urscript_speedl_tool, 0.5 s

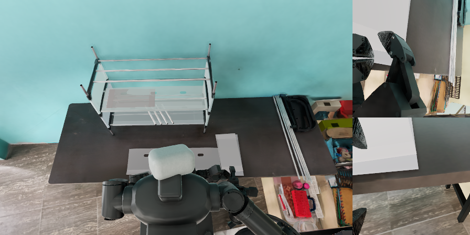R 321 1391 363, 7 74 67, -10 68 -73, 92. L 307 1349 344, 85 50 15, 17 0 -98, 0. Camera 1360, -2 87 50, 100 2 0

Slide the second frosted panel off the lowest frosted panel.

speedl(in_tool([0.060, -0.009, 0.008, 0.00, 0.00, 0.00]), a=5) # right
rq_move(9) # right
speedl(in_tool([0.001, -0.001, 0.002, 0.00, 0.00, 0.00]), a=5) # left
rq_move(255) # left
